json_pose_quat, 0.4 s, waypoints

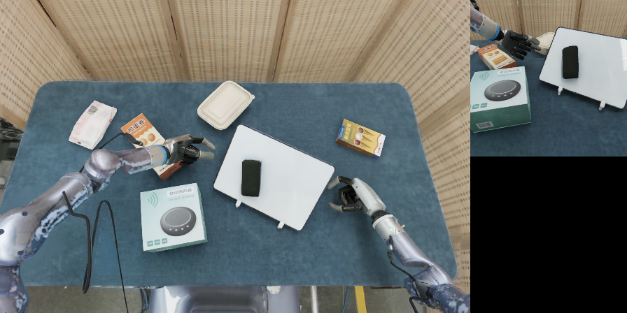R 433 -312 54, 6 94 -33, 100 -7 -3, 41, tips -25 93 119, -42 129 140, -45 75 99, -54 73 77, -71 74 70. L 529 52 124, -1 -100 -5, 70 3 -71, 54, tips -1 89 125, 14 135 150, 22 79 88, 35 79 70, 53 83 64. Camera 227 -20 854, 37 0 -93, 4 -100 1
{"right": {"position": [0.433, -0.312, 0.054], "rotation": [0.405, -0.603, -0.548, -0.415], "gripper": 0.041, "thumb": [-0.025, 0.093, 0.119], "index": [-0.042, 0.129, 0.140], "middle": [-0.045, 0.075, 0.099], "ring": [-0.054, 0.073, 0.077], "little": [-0.071, 0.074, 0.070]}, "left": {"position": [0.529, 0.052, 0.124], "rotation": [0.258, 0.278, 0.671, -0.637], "gripper": 0.054, "thumb": [-0.001, 0.089, 0.125], "index": [0.014, 0.135, 0.150], "middle": [0.022, 0.079, 0.088], "ring": [0.035, 0.079, 0.070], "little": [0.053, 0.083, 0.064]}}

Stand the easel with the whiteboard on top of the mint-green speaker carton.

{"right": {"position": [0.442, -0.307, 0.046], "rotation": [0.438, -0.601, -0.526, -0.414], "gripper": 0.034, "thumb": [-0.025, 0.094, 0.117], "index": [-0.042, 0.127, 0.139]}, "left": {"position": [0.535, 0.042, 0.120], "rotation": [0.253, 0.255, 0.659, -0.661], "gripper": 0.052}}
